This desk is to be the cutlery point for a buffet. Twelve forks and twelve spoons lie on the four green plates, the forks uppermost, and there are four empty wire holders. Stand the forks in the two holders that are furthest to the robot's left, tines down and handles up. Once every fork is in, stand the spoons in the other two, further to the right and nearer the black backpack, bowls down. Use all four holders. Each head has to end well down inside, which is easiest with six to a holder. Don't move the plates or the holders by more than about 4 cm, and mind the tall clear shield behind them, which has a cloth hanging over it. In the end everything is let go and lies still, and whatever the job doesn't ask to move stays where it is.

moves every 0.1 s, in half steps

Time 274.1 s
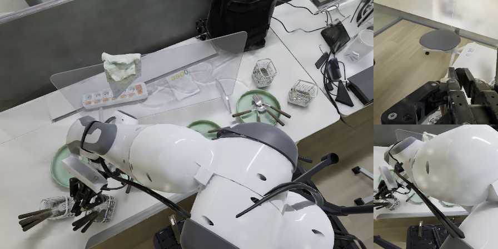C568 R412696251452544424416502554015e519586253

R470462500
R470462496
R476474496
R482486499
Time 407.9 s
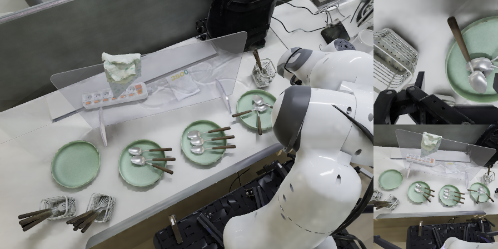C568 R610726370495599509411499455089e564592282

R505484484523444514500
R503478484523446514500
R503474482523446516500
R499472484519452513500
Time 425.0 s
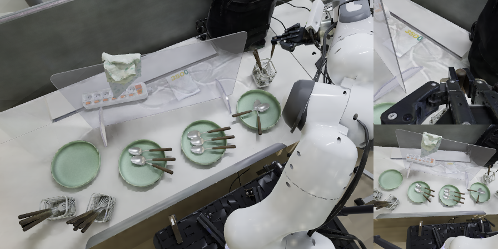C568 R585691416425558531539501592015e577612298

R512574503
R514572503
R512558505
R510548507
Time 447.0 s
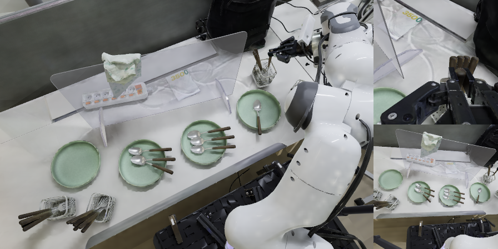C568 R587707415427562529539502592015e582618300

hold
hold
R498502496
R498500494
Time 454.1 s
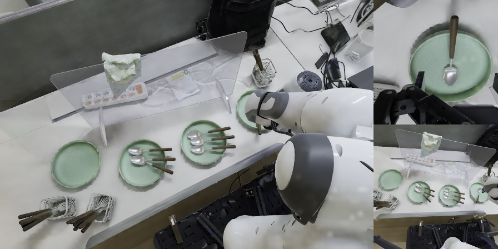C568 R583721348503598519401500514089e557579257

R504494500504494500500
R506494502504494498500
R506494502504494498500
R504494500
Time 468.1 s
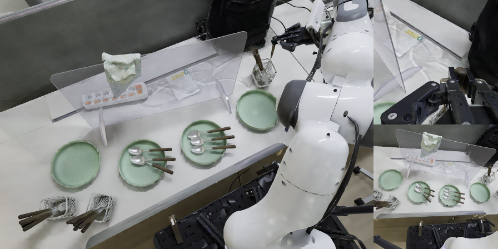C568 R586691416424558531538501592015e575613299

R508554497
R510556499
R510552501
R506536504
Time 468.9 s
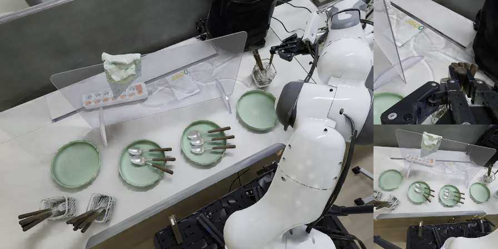C568 R588703414424558530538501593015e577618302

R501520508
R501518508
R501518508
R501518508
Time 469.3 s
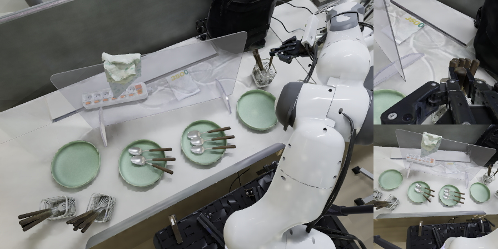C568 R588705414424558530538501593015e577619302

R501514510
R501508510
R499504510
R499502510
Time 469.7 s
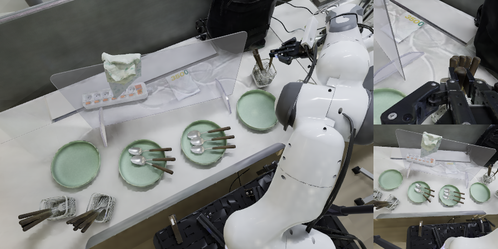C568 R588707414424558530538501593015e577620303

R499500510
R499500508
R500502506
hold
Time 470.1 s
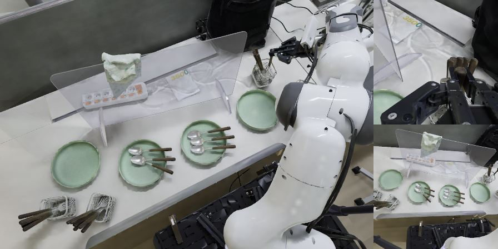C568 R588707415424557531538501592015e578620303

hold
hold
hold
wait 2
R500498498500500500515
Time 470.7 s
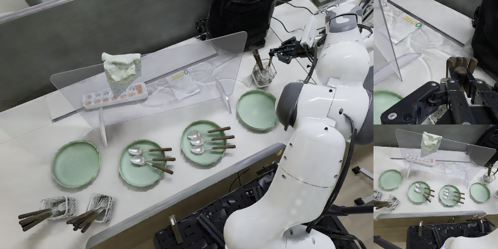C568 R588707415424557531539501592015e578620303

R500500498500500500515
R500500498500500500515
R500500498500500500507
hold
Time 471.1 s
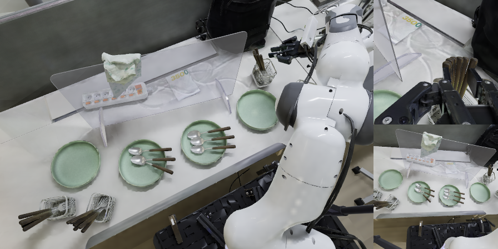C568 R588707415424557531539501592030e578620303

hold
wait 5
R506488496
R513474493
R519452483498496498500
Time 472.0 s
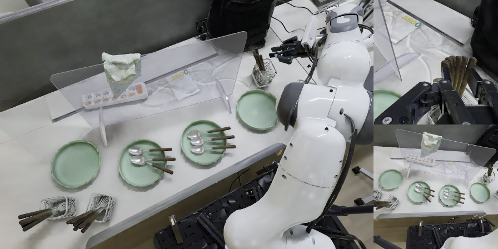C568 R589706415425557532539500592030e578620302

R522432472498492496500
R510430445495478492500
R500436420493464487500
R485458407491454483500
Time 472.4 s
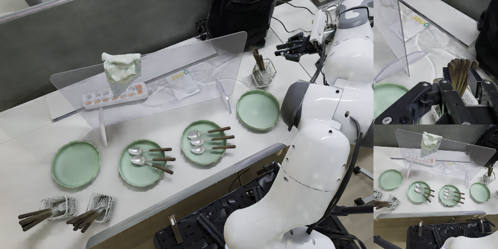C568 R591699411424559527532499595030e579617301

R475478402491450481500
R467496401494448479506
R463508403494446479506
R459512403496444480508
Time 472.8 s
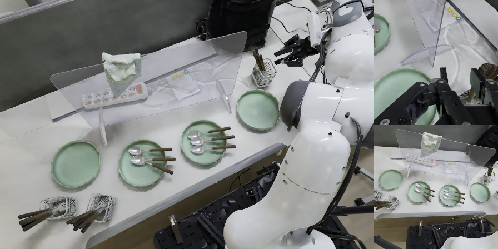C568 R587698398426567504504498600037e576614299

R457512401496446478500
R457510401498446478506
R456506398500446480500
R454502398500446480505
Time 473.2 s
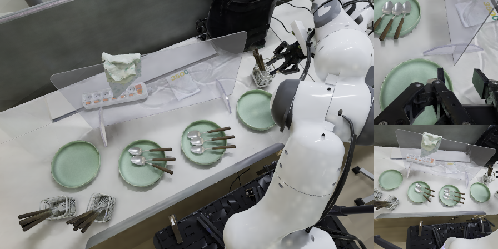C568 R581701388435574485477499597044e571611299

R456502398502448480500
R455502402504448480506
R455504406507448481500
R455506408509448481506
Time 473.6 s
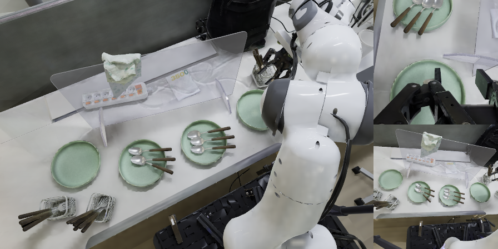C568 R573703377447580471451500587051e563605296

R455506408509448481500
R453504410511448483506
R450502412513448483500
R450502416513448485506
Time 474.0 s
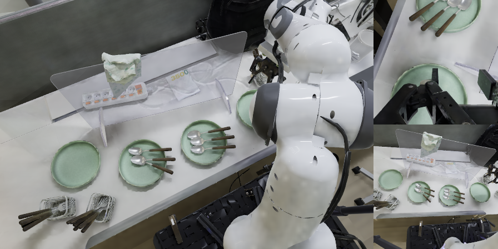C568 R566706368463585464430500572057e556598290

R448500416515448485500
R448500420515448487505
R448500420517446487500
R448500422519446489505
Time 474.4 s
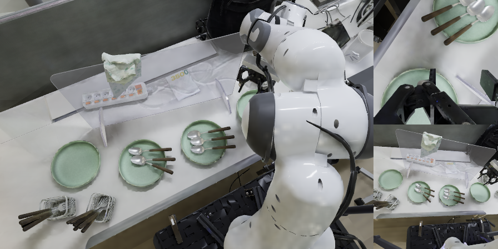C568 R557708360478590462414500551063e550591282

R448502424519446491500
R447502426519446491506
R447502430519446493500
R447500432521446494507
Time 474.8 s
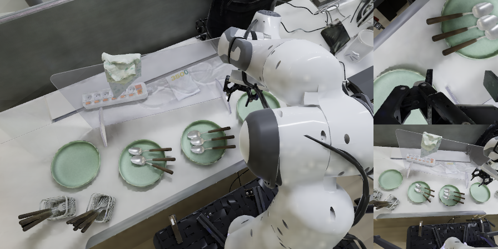C568 R548709354489593465404500529070e547586274

R447500434520446496500
R447500436520446498505
R447500438520446498500
R446502440520446500505
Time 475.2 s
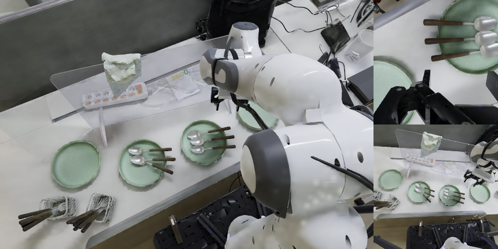C568 R537711346500596472400499500076e546582264

R444502442520446500500
R442502441520444502506
R442502443520444502500
R440500443518444503507
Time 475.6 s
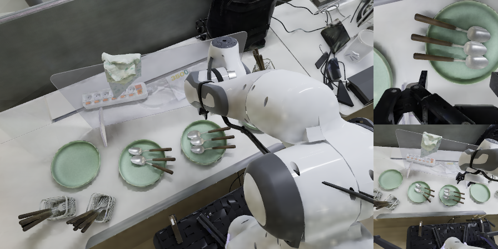C568 R526713340505598481404499473083e546579257

R440500445518444505500
R440502447518444505506
R438502447518444505500
R436502447516444507500
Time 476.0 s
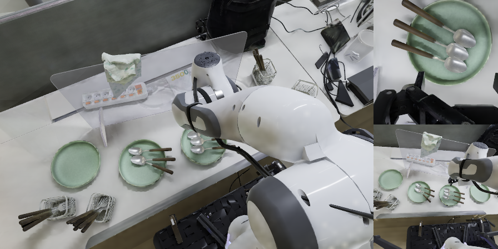C568 R515715334505599490415499448089e546578252

R434502447514444507500
R434502449513444509500
R432502451513444509500
R430504451511444509500
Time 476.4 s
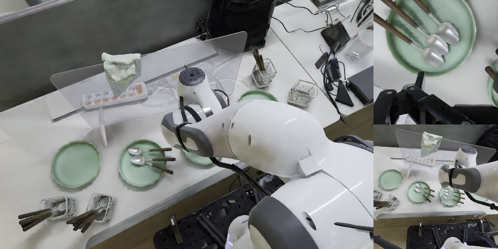C568 R503717327503600497432500426089e545577248

R426504448509444511500
R424504448507444511500
R422504450507446511500
R422504450507446511500
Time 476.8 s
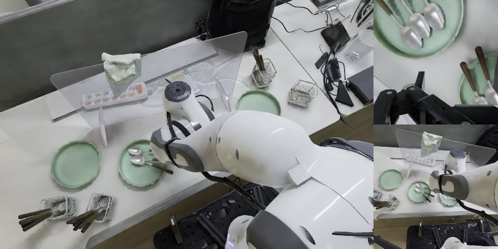C568 R490718321499600500456500410089e543577247

R423506452505448512500
R446506466503462508500
R454506470503466508500
R460508477502470506500
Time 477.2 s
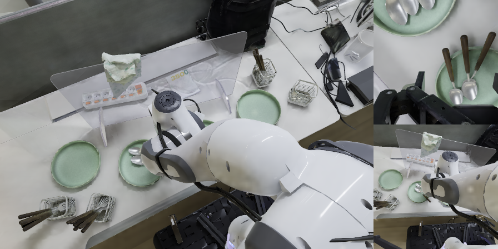C568 R481718315494600501475500403089e542577246

R458510477502472506500
R463512479502476504500
R467510483502480504500
R471510488502482504500
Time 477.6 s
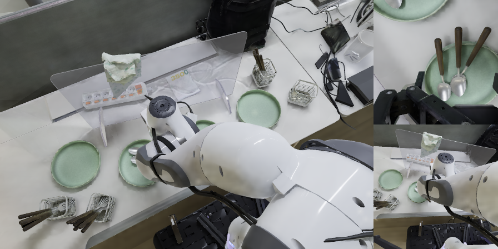C568 R476719312492600501486500401089e540577246

R475508492500484504500
R475506492500486504500
R478504494500488502500
R476504496500488502500
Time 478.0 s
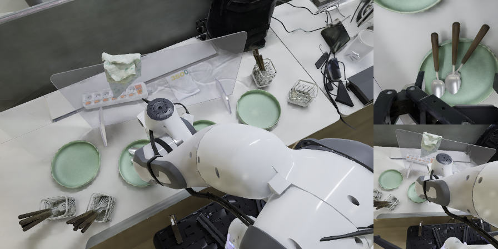C568 R474720310491600500493500400089e539577246

R474504496500488502500
R476504498500490504500
R482504499500494502500
R486504501
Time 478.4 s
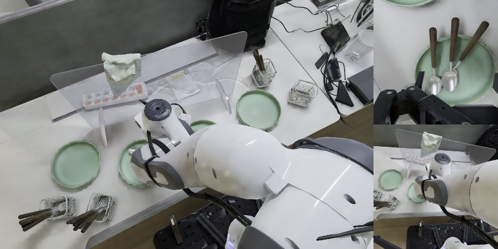C568 R472720309490600500496500400089e539578247

R490504503
R490504503
R490502503
R492502503
R494502504
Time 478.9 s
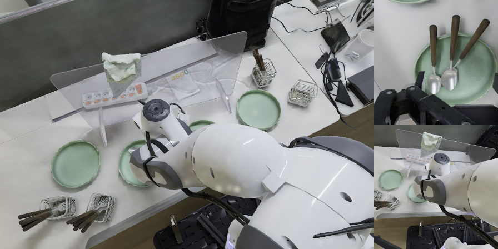C568 R471720309490600500497500400089e538578247

hold
hold
hold
hold
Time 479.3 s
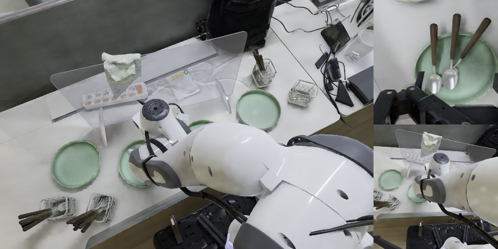C568 R470720310490599500497500400089e538578248

hold
hold
hold
hold
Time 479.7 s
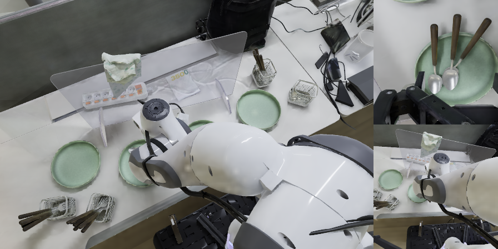C568 R470720310490599500497500400089e538578248

R510516495502500506460
R521532492501500512460
R537558487501500516460
R551574484501498518460
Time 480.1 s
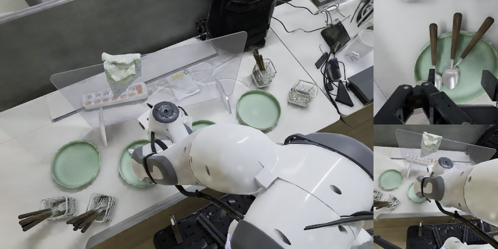C568 R472724309482598500497499400059e536579249

R555584484503498518470
R553588484503498516481
R535564487503498510491
R527562490501496508500
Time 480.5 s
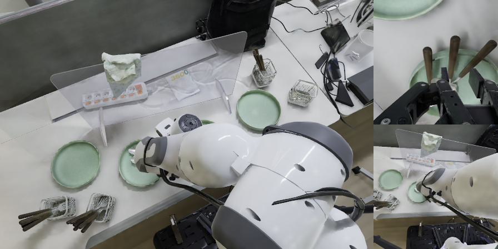C568 R479736307474597500496499400035e531581254

R516556497501496508500
R508552503501498508500
R504540506
R497536508
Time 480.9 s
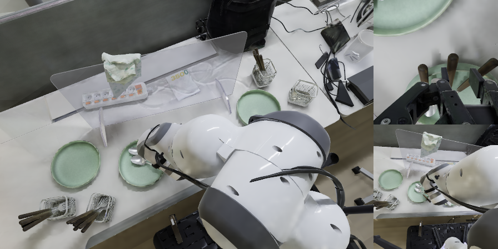C568 R482743306471596500497500400035e527584260

R493532508
R492528505
R492526505502498502500
R494522506
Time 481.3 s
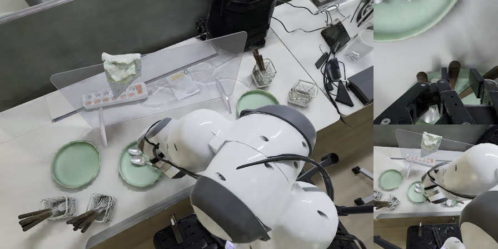C568 R482746306470596501497500400035e524587263

R494520506
R491520507
R492520505
R492514505
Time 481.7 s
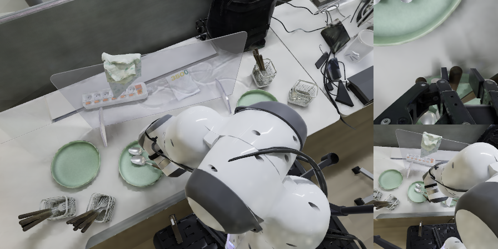C568 R482749306470595501498500400035e522589266

R492510505
R494504506
R494500506
R494498506
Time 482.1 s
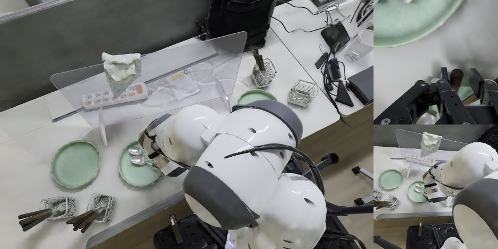C568 R482750306470595501498500400035e522590267

R494498506
R496498504
hold
hold
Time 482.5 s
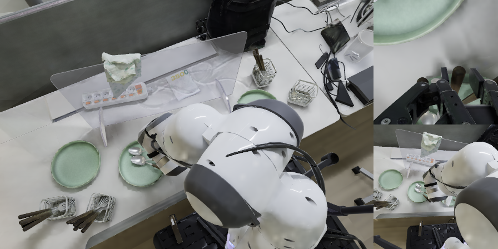C568 R481750306470595501498500400035e522590268

hold
hold
hold
R500500500500500502466
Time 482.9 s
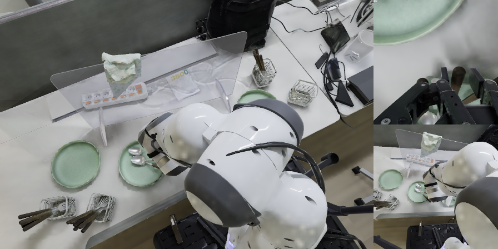C568 R481750306470595501498500400033e522590268

R500500500500500502466
R500500500500500502469
R498500500498500500480
R498500500498500500485
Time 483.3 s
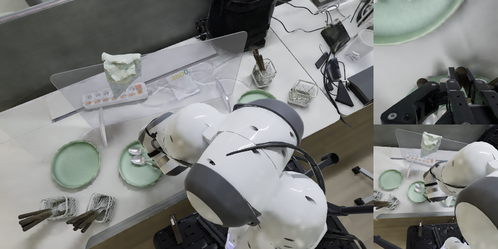C568 R481750306469595501498501400015e522590268

R498500500498500500485
R498500500498502500485
hold
hold
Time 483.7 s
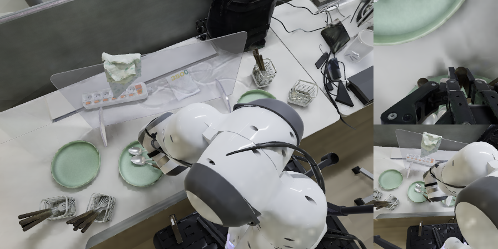C568 R481750306470595501498500400015e522590268

hold
hold
R500492498
R500484498
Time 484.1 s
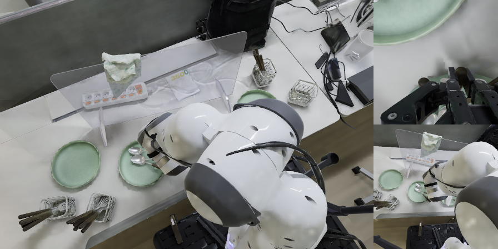C568 R481750307470595501497500400015e522590268

R502468498
R504452496
R516432497
R528414498502498500490
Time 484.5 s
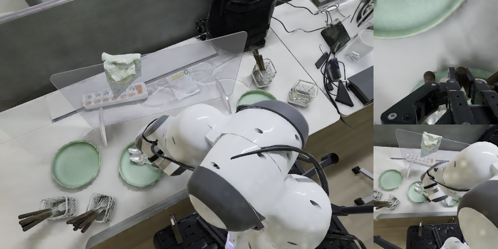C568 R480747308471596500498499400015e524588266

R562400509502494496490
R589392517501494492490
R605404518501494492490
R609416516501496492490
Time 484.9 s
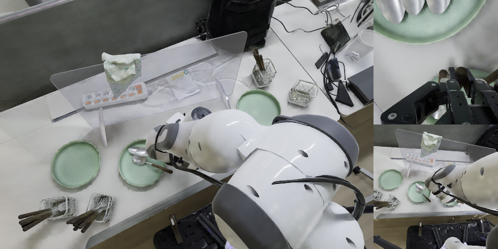C568 R490736314476597500501500400015e534581257

R600432510501496492490
R593442511499494490490
R589448513499494488490
R585452516501494488490
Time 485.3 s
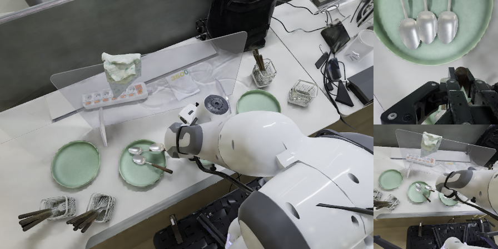C568 R503730318482598499504500400015e542578251

R585454520501494488490
R585454520501494488490
R583456520501494488490
R582454526503492488490
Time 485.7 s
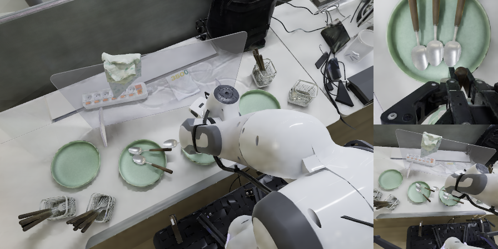C568 R517725323490600499508500400015e547577248

R580452530503492486490
R576452532503492486490
R576452536501494486490
R575452538501494484490
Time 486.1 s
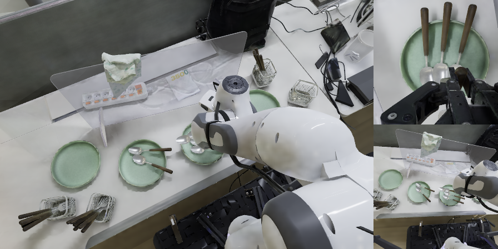C568 R530721329499600500512500401015e550576245

R575454538503494484490
R575454538503492484490
R577454538503492484490
R573454538503492484490
